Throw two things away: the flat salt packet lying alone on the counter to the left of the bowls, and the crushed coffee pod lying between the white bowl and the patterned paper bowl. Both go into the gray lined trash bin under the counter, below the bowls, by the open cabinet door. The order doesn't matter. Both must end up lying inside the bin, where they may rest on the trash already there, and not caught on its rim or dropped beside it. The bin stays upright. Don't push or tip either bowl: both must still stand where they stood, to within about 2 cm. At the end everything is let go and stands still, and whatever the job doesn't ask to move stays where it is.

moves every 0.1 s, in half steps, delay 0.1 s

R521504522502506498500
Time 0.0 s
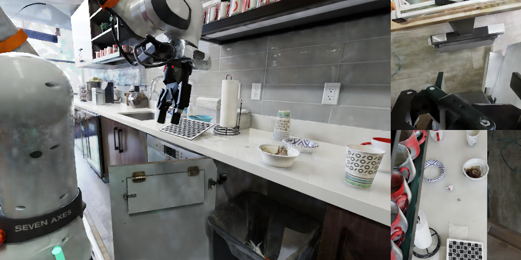C512 R481526376484595473447515584088e410426315

R541508544503512495500
R543508546503512497500
R554510558502516498492
R562512566502520498492
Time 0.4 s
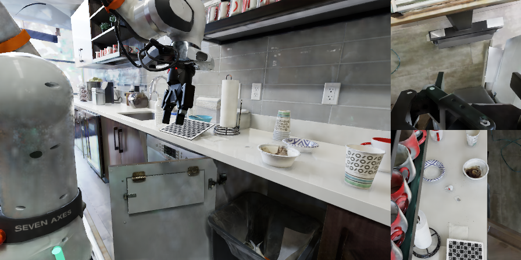C512 R485528381486596476450514585086e414425318

R571512576503522495494
R558510565502518498500
R558510567502518498495
R561510570503520497495
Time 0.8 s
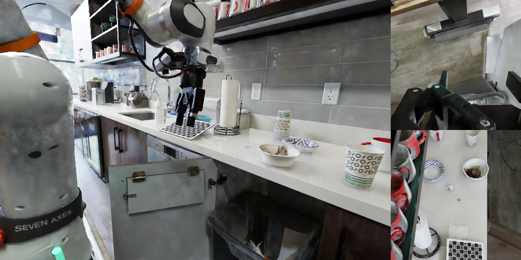C512 R494530389486597478457514589078e422423326

R567512579505522497500
R553508564503518497500
R556510567504518499500
R559512571503520497500
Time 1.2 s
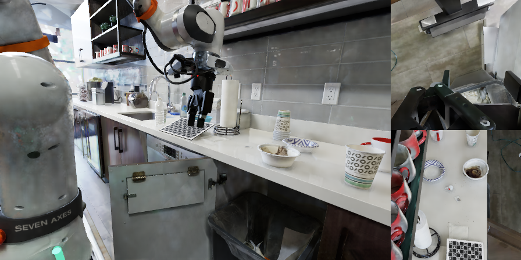C512 R502531398487597481465513593074e430422333

R567512579505522497500
R556510565503518497500
R558512567503520497491
R561512570503520497491
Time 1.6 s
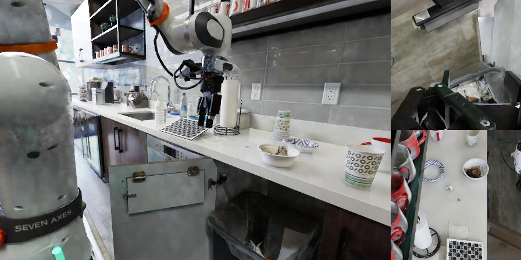C512 R510533406488598484472512595072e438423339

R569512577503522497494
R557510563503518497500
R560512566503518497496
R565514569503520495495
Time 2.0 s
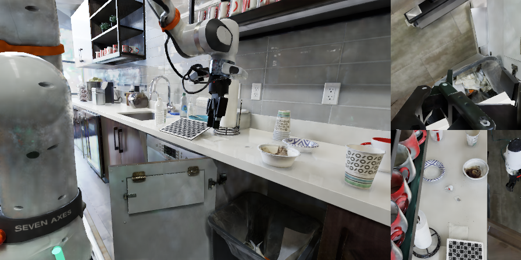C512 R516534414489598487480511597065e445424344

R571512576503522495500
R559510562503516495500
R564512564501516496495
R566514567503518495495
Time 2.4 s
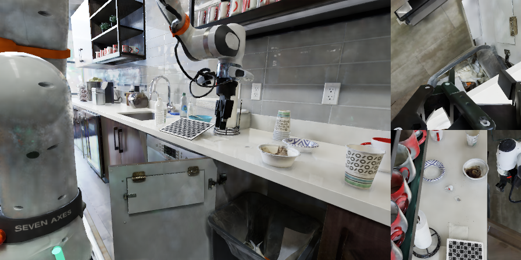C512 R525536424490599490489508599060e454428350

R574514573503520493500
R561512560501516494500
R564514564501516494500
R566514567501518494500
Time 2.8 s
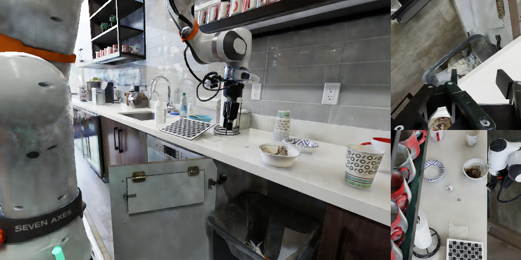C512 R533538432491599493497507600056e460432355

R573514576502520491500
R562512564501516494500
R564516565501516494491
R567518569501518494491
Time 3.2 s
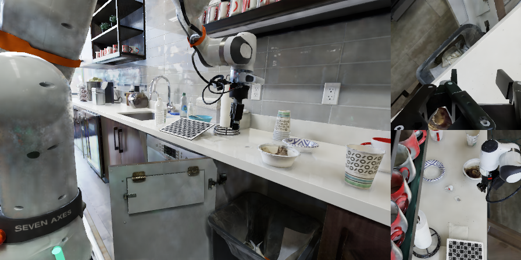C512 R541540441493600496505504600053e467437361

R574518573500520492494
R563514560499516494500
R563520560499516494500
R565526561499516494500
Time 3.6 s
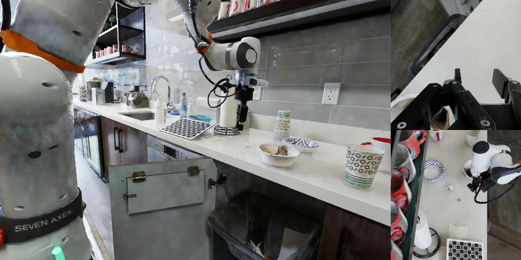C512 R549542450495600499513502599047e473444366

R570528566499518494500
R557524553497514497500
R554530549497512497500
R551534544495510497500
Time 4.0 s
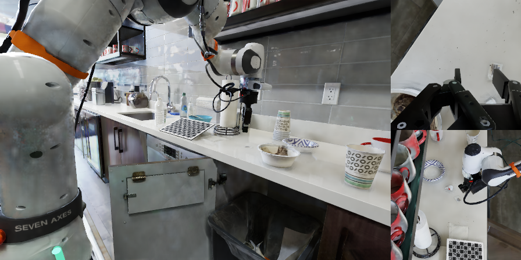C512 R557546458497600501519499598047e478452372

R548532540495510497500
R541532538495508497500
R536526533495508497500
R528518522495506497500
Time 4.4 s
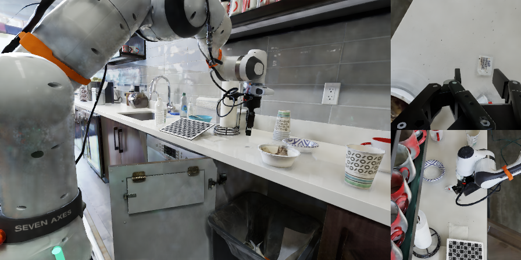C512 R562551464498600502522498598047e482459376

R524514517495506497500
R521510512495506497500
R519510510494506499500
R517510511494504499500
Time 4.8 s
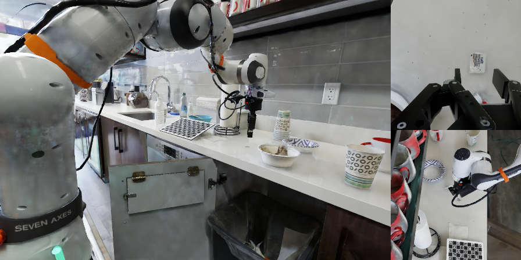C512 R565553466499600502524498597047e484465379

R517512511494504499500
R517512511495504497500
R514510507495504497500
R511506502495504497500
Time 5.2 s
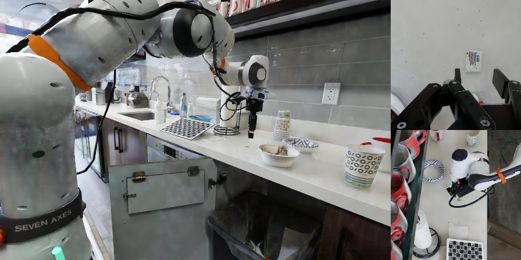C512 R566554468499600502524498597047e485468380

R508502500493504497500
R506500499493504497500
R503500497494504499500
R503500495494502499500
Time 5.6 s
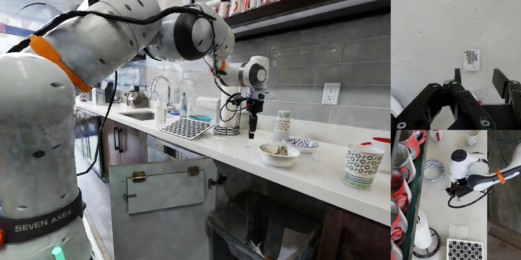C512 R567555469499600502525498597047e485470381

R503500497
R503502497
hold
hold
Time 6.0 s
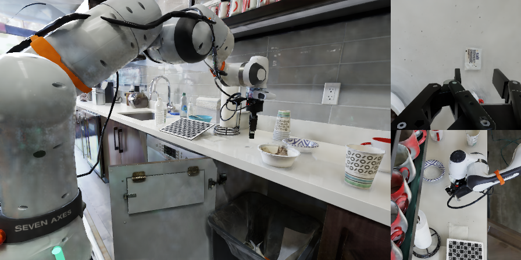C512 R567555468500600500526500597047e486471382

hold
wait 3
R494518501
R490536502
R488546503
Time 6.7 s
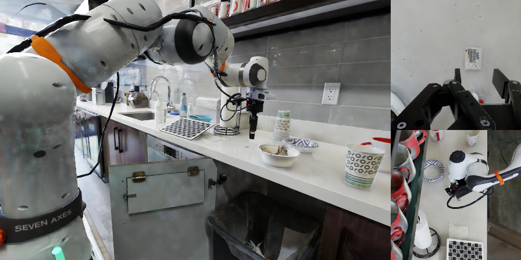C512 R567555468500600499526501597047e486472382

R488550503
R491546504503498497500
R493538504
R494530501
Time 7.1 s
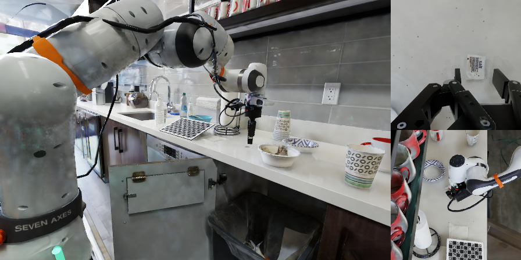C512 R566563469499600499525501597047e486473383

R494520501
R496518499
R498518500
R498520500
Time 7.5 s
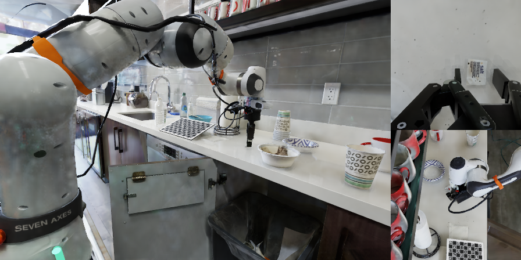C512 R565565469499600499525501597047e486474383

R498522500
R498518500
R500512500
R500508500
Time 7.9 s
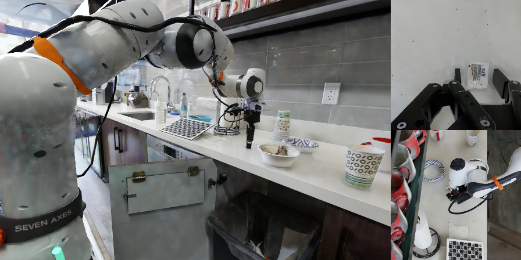C512 R565567469499600499525501597047e486474383

R500506500
R500506500
R500506500
R498506498
R495506495
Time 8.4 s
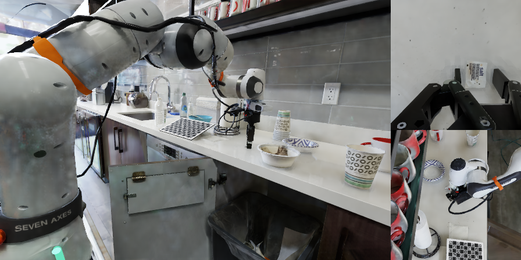C512 R566567470500600500525500597047e486474383

R494506493
R494506493
R494506493
R494506493
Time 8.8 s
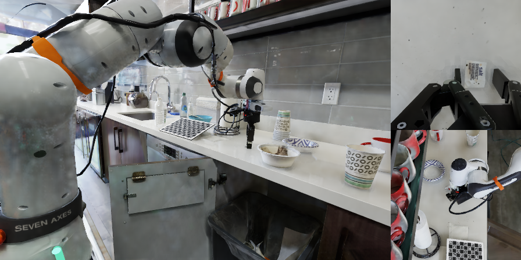C512 R566567470501600501525499597047e486473383

R495506495
R495506495
R497506497
R497506497
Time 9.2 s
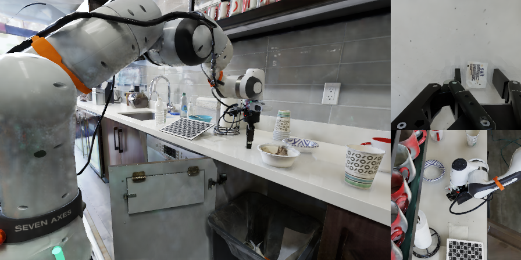C512 R565567469501600501524499597047e486472382

R497506497
R497506497
R498500498
R500494500
R500494500498500502489
R500496500498500502489
R500496502498500502492
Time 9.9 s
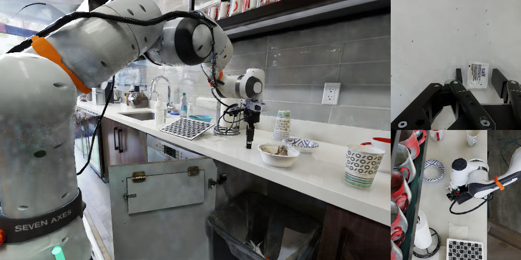C512 R565567469501600500525500597036e485472382

hold
R501498504
R501498504
R501498504
R501498504
R501498504
R503498505
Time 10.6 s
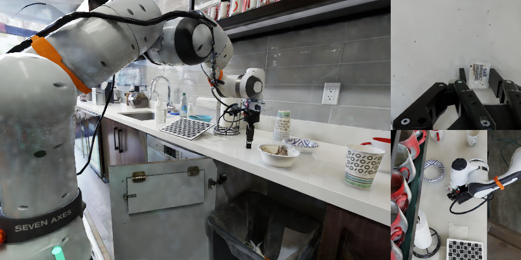C512 R565567468500600499525501597036e485472382

R504498507502500500463
R504498507502500500463
R504498507502500500467
R503500505502500500474
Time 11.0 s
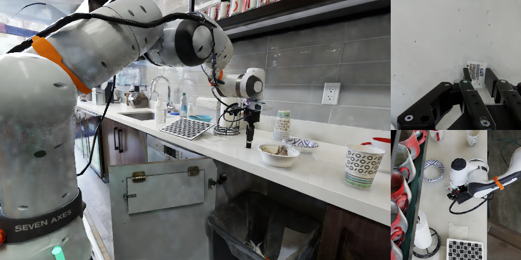C512 R565566468500600499525501597026e486473383

R503500505502500500474
R503500505502500500474
R503500505
R501500504
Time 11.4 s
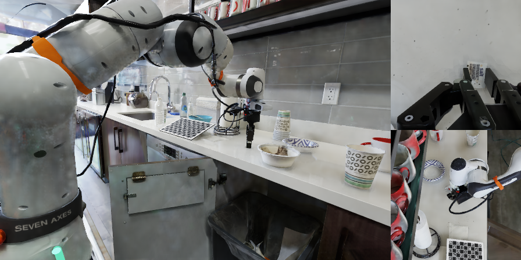C512 R565566469500600499525501597026e486473383

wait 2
R500478502
R500458502
R498430498
R494404491
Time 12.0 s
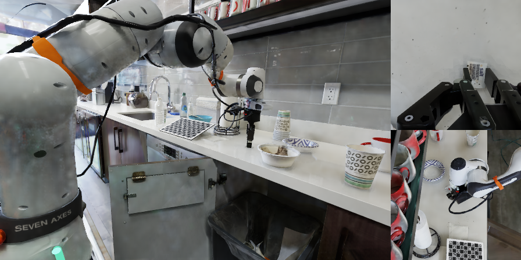C512 R566565469500600500525500597026e486473383

R488390482
R484382473
R482408473
R482438475
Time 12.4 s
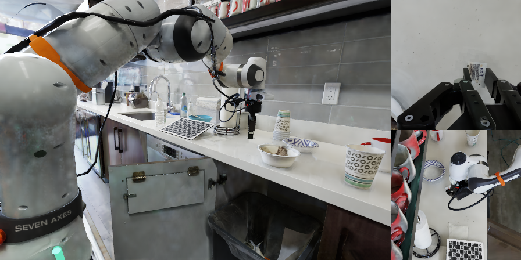C512 R566552469501600500525499597026e485469382

R483466477
R483482479
R483486479
R483484481
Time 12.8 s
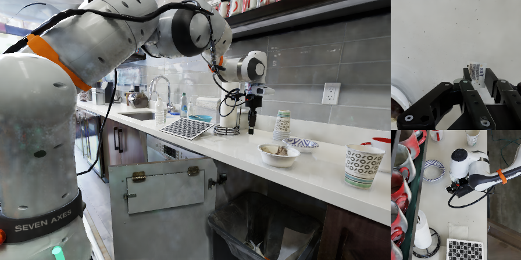C512 R566549468501600500525500597026e484467381

R486488485
R487494489
R490502494
R495508497
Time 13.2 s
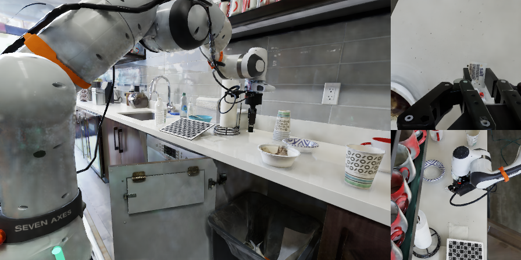C512 R564547466500600500525500597026e483464379

R500508500
R503506503
R505502505
R506500507
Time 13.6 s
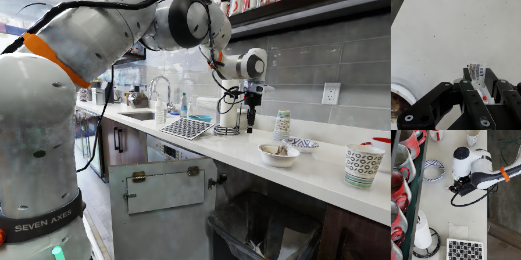C512 R563547466499600499525501597026e483463379

R506500507
R506500507
R508500506
R508500506
R508500506
R506500507
R505502505
R505504505
R503506503
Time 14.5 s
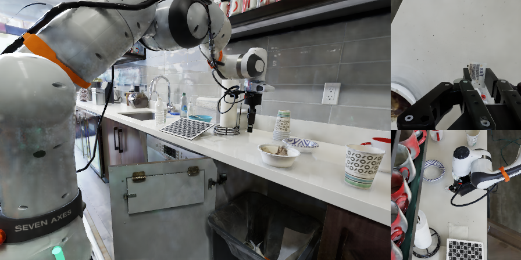C512 R564547466500600500525500597026e483463379

R503506503
R502504502
hold
hold
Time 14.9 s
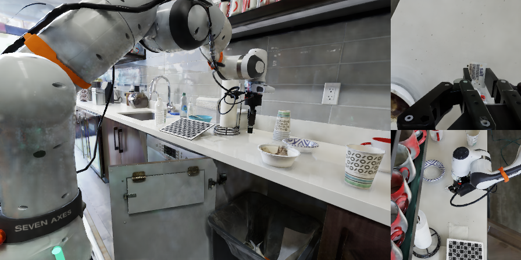C512 R564548466500600500525500597026e483464379

hold
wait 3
R490484474500496498490
R482470449502492498490
R479470445500492498490
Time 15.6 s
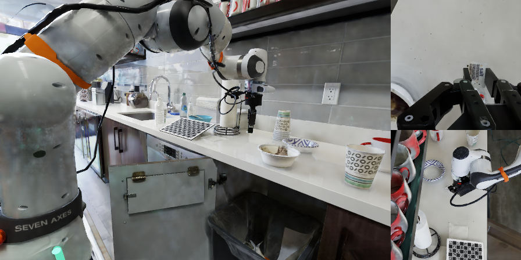C512 R565547466500600501524499597026e483463379

R468464421500490498490
R456462407500490498490
R447464393499488496490
R449472409498490498490
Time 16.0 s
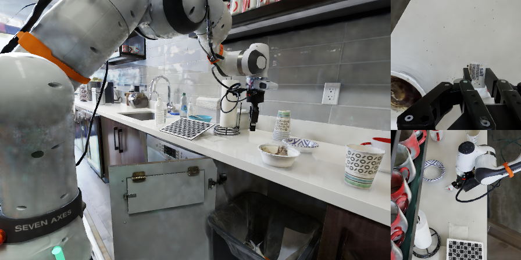C512 R565543458502600502518498598026e480454373

R445480404500490498490
R444488398500490498490
R442494388500488498490
R448494407500490498490
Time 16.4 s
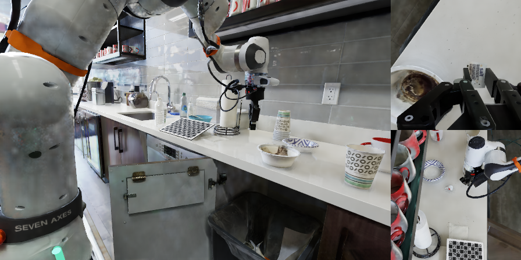C512 R561541447504600502513498599026e474444366

R445492404502490498490
R445492402502490498490
R441494392502488498490
R449494411502492498490
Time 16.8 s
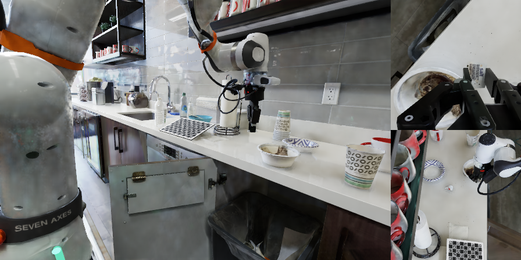C512 R557541436505600502507498600026e469437359

R448494407502492498490
R447496403503490495490
R445496393503488495490
R453496412501492496490
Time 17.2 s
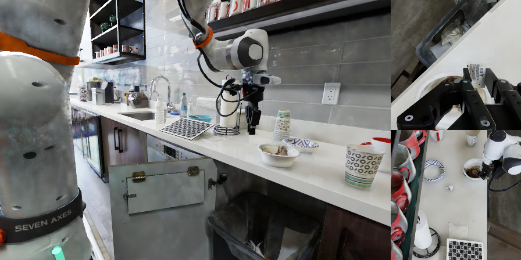C512 R553541425506600503502497600026e463432353

R451504409503490495490
R451512409503488495490
R448522399503486495490
R456516416503490495490
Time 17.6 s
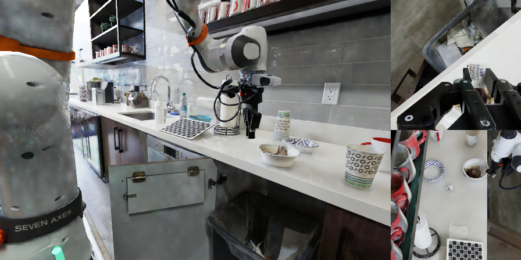C512 R550543414508600504496496600026e457428348

R459530425503490493490
R460544433505490493490
R460562431505488493490
R464578439505488493490
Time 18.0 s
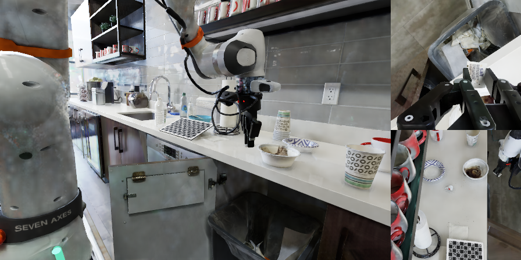C512 R547549406510599506490495599026e454427345

R470586449504490491490
R475590463504490491490
R482568475503492495490
R488572482503492495490
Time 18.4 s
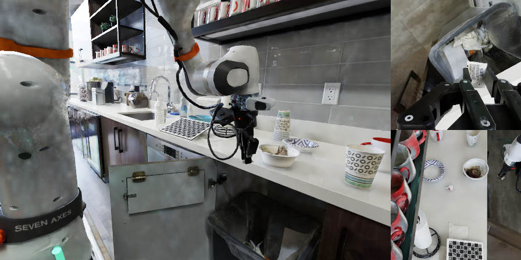C512 R544562400514599509485494599026e457427345

R493576487503494495490
R493590489505494493490
R492572490503494495490
R493578489501494496490
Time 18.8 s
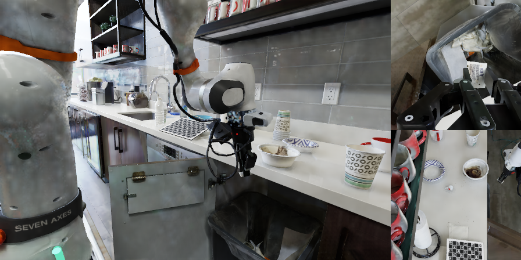C512 R543573400517598511481492598026e463431349

R495580489503494495490
R496588491503494493490
R493570489501494496490
R493576489501496496490
